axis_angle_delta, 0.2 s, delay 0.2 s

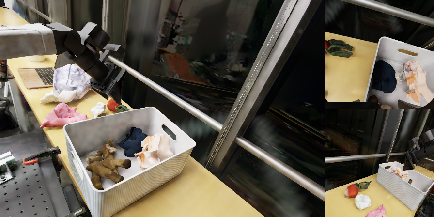R 528 119 246, 73 2 -68, 22 -95 22, 68. Camera 281 -387 560, 62 62 -49, 77 -60 22

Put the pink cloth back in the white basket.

position: -3.1 4.8 0.7; rotation: 0.82 0.50 0.28 5.2
